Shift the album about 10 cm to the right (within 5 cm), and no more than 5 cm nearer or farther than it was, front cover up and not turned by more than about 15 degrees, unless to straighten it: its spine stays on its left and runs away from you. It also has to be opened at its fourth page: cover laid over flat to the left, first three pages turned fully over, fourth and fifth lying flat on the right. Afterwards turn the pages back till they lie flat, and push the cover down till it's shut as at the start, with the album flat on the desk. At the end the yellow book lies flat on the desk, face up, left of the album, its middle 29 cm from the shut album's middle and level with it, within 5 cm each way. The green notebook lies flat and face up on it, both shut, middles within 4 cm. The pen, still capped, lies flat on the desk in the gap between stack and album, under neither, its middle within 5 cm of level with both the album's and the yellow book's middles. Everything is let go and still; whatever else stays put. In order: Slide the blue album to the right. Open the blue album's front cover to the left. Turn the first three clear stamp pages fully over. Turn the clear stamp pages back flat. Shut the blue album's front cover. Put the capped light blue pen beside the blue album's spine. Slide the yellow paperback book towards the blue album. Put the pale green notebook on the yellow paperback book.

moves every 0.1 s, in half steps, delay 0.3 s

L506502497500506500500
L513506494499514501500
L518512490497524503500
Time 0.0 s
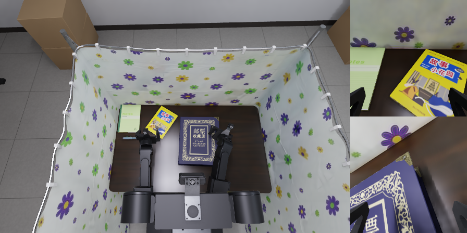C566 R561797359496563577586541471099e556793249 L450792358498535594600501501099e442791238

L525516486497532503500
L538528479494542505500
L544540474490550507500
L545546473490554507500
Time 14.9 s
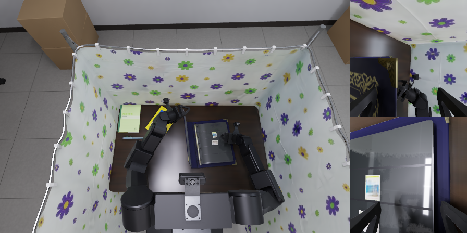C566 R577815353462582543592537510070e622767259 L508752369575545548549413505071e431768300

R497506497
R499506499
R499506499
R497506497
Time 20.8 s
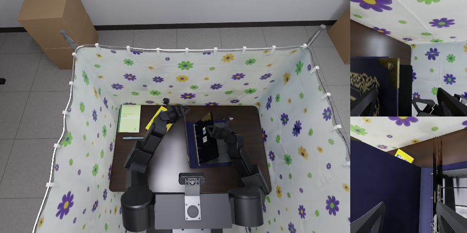C566 R545766349442558558577562514060e610774267 L508752369575545548549413505071e431768300

R586618506481502493506
R574626501481498493500
R568630501481498493500
R557628497479500495500e496504490
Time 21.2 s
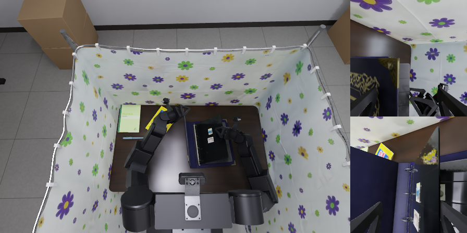C566 R560780352442563552578561514067e617771258 L508752369575545548549413505071e431768300

R544624492480500496500e492510494
R532590490487502485500
R525562488491504475500
R512530489497500473500
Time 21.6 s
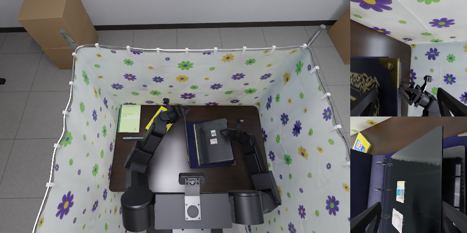C566 R571798354443568546580558513069e620769257 L508752369575545548549413505071e431768300

R512520492500498470500
R510512493500498476500
R507506496501498483500
R503502500500498492500
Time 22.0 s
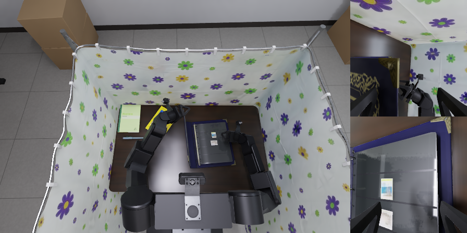C566 R576809354454577544588547508069e619770257 L508752369575545548549413505071e431768300

hold
R503504497
R503504497
R503504497
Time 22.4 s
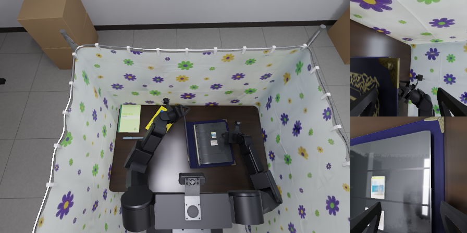C566 R577810353464582544593536510069e620769258 L508752369575545548549413505071e431768300

R503504497
hold
hold
R496510498
R489518497
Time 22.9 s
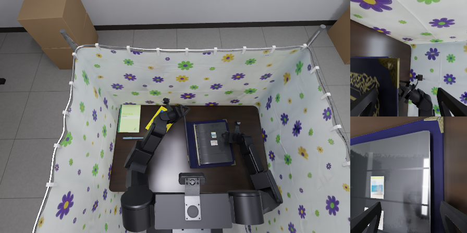C566 R577810353464582544593536510069e620768258 L508752369575545548549413505071e431768300

R489526497
R492530497
R493536495
R495534494
R495530494
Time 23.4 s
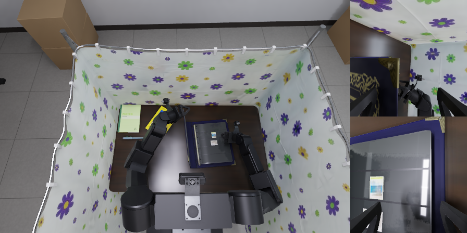C566 R577811353465582545593534510069e620768258 L508752369575545548549413505071e431768300

R495530494
R493524493
R493518493
R495514494
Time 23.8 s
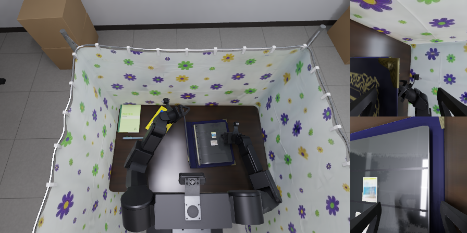C566 R577815353465582545593534510069e620769258 L508752369575545548549413505071e431768300

R495514494
R495514494
R495512494
R495510494
R497508494
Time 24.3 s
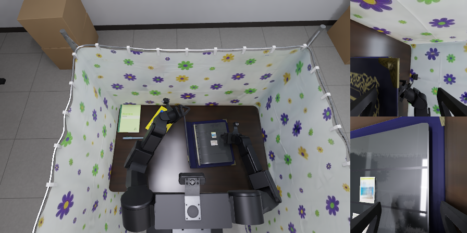C566 R577816353465582545593535510069e619769258 L508752369575545548549413505071e431768300

R499506496
R499506496
R499504496
hold
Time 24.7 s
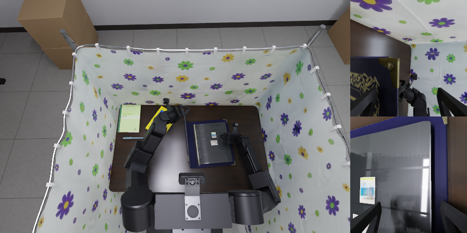C566 R576817353464582544593535510069e619770258 L508752369575545548549413505071e431768300

hold
R501486499
R501472499
R503466500
R504464504
R507482507
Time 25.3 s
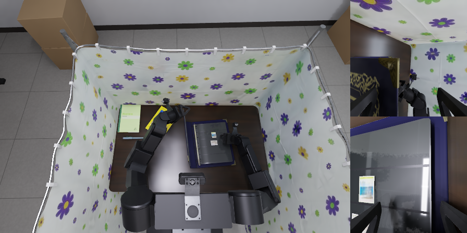C566 R576817353464583543593535509069e619770258 L508752369575545548549413505071e431768300

R508500509
R508510506
R508514503
R510514502
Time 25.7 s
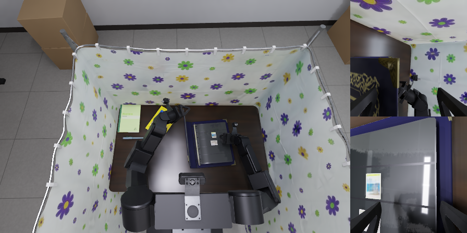C566 R575815352464583543593535510069e619770258 L508752369575545548549413505071e431768300

R507516502
R504510502
R503508500
R503508500
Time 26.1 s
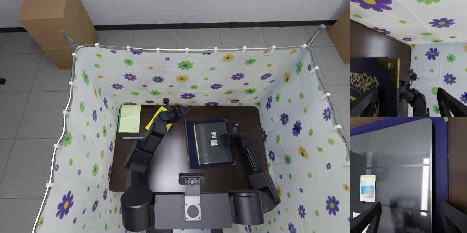C566 R576817353464582544593535510069e619770258 L508752369575545548549413505071e431768300

R501508499
R501508499
R501508499
R501508499
R501508499
R501508499
R501508499
R501508499
R501508499
R501508499
R501500499
R500494500
R492494500
R485494498
R477496499
R470496497
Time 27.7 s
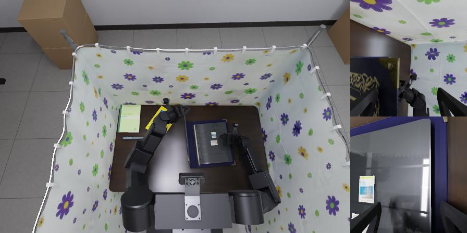C566 R576817353464582545593535510069e619770258 L508752369575545548549413505071e431768300

R470494497
R472492496
R476486497500496506500
R477480499500496508500
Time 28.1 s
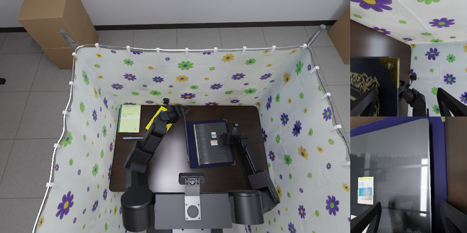C566 R576817353466583545594534508069e618771258 L508752369575545548549413505071e431768300

R482470500501496516500
R489462502502498523500
R497454506502500526500
R498448504502498526500
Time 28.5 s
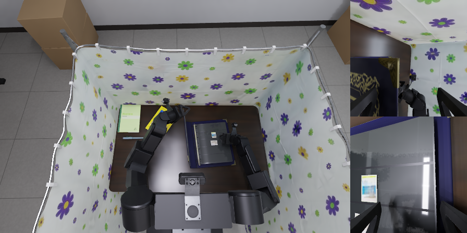C566 R575817352465583544593535508070e618771258 L508752369575545548549413505071e431768300

R497444506503498521500
R496442504503500519500
R488428505508502512500
R481414503514502506500
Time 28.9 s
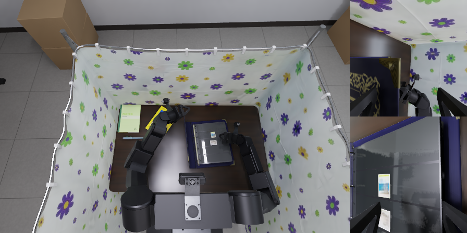C566 R572811352449576541585553507070e618771257 L508752369575545548549413505071e431768300

R463390501518502505500
R450376499519504507500
R431368498521502505495e471522510
R417372494521500505495e461528522
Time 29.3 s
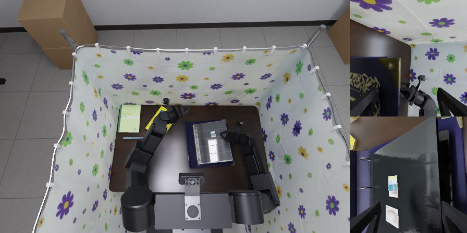C566 R572804352446572543581558504070e618771255 L508752369575545548549413505071e431768300

R402374497522500510492
R402374499524500505495
R397392496521496505500
R391406493517494506500
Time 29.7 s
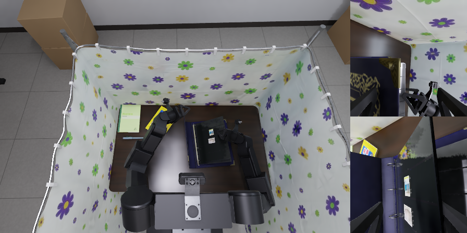C566 R562786350448568551580560501064e613775257 L508752369575545548549413505071e431768300

R415428493513494505500
R432440494513492505500
R469460498510496502500
R484468501508496503500e505492520
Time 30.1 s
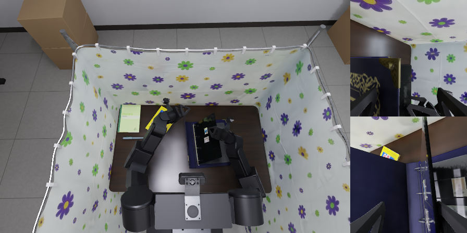C566 R547774349449565556579561502060e605778265 L508752369575545548549413505071e431768300

R496472501507498502500e509490513
R499472501507498499500
R503470503507498499500
R503470503507498499500
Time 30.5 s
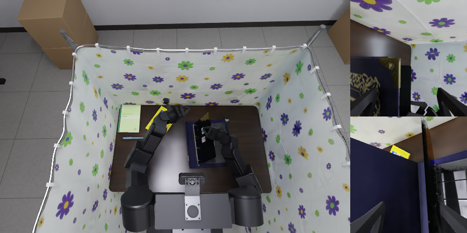C566 R539770349446562557578563505060e602779270 L508752369575545548549413505071e431768300

R503478503507498499500
R501490501
R503496500
hold
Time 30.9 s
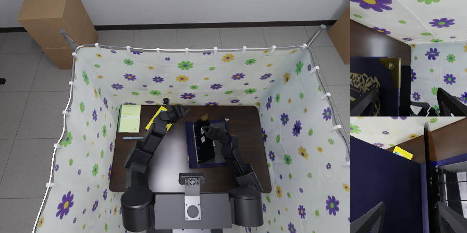C566 R538767349445561557577563507060e602778271 L508752369575545548549413505071e431768300

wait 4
R515510502
R532522503
R568546506494502497500
R590574505487502495500
R603594509483504494505
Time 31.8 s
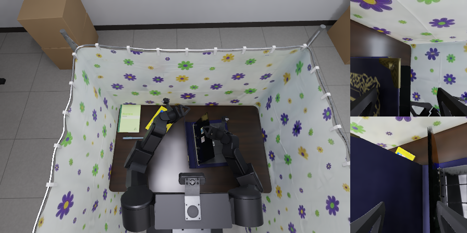C566 R538765349444560558577562511060e603778271 L508752369575545548549413505071e431768300

R600602509482502495505
R589614506482500495508
R585620504482500495506
R571628498478500496500
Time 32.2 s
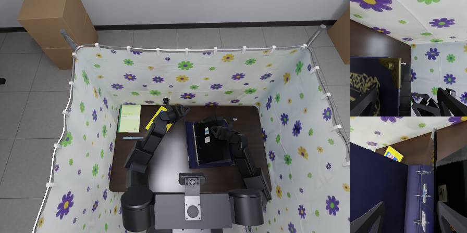C566 R551772350443560556578561514062e611775262 L508752369575545548549413505071e431768300

R565632498478500496500
R548626494480500496500
R541620492482500495500
R526588487488500484500
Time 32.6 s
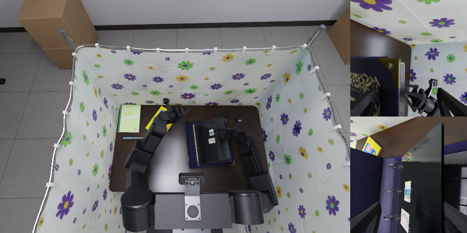C566 R564789353443566550580559513069e617772256 L508752369575545548549413505071e431768300

R523558487491502475500e497502500
R515526489497500470500e500500500
R512518492500498470500
R498512491500496479500
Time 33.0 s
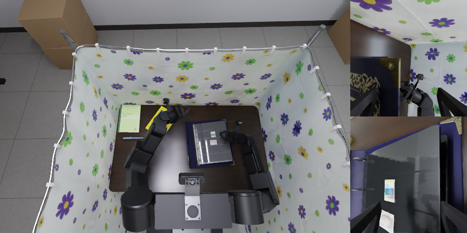C566 R573808354449574544584553509069e618771257 L508752369575545548549413505071e431768300

R503508494498498483500
R500502497500498492500
hold
R499504499
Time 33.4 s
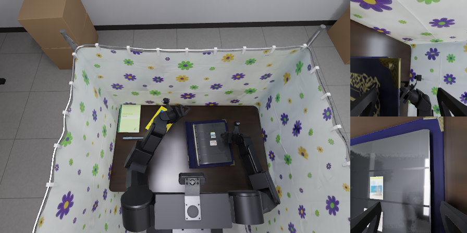C566 R576811353464582544593536509069e618770257 L508752369575545548549413505071e431768300

R500506497
R500506497
R500506497
R500506497
R500504497
R500504497
R501504499
R501504499
hold
R494512497
R489524497
R489532497
R495538494
